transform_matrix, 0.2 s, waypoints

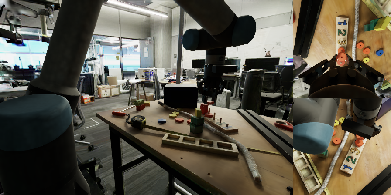R 630 18 95, 4 8 -100, -89 46 0, 33. Camera -1 -319 250, 61 76 -21, 78 -63 -2
matrix: -0.457 -0.888 0.043 0.630 -0.884 0.459 0.085 0.018 -0.095 0.001 -0.995 0.095; gripper: 0.033

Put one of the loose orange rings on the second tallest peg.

matrix: -0.454 -0.889 0.049 0.630 -0.884 0.457 0.097 0.018 -0.109 0.001 -0.994 0.086; gripper: 0.000
